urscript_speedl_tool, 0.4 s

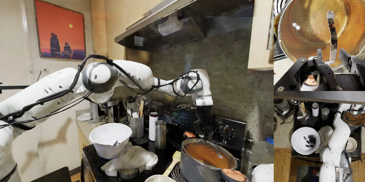R 340 305 503, 5 98 -20, 94 2 35, 34. Camera 502, 0 13 99, 100 1 0

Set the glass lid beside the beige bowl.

speedl(in_tool([0.007, 0.001, 0.028, -0.01, 0.00, 0.00]), a=5)
rq_move(146)
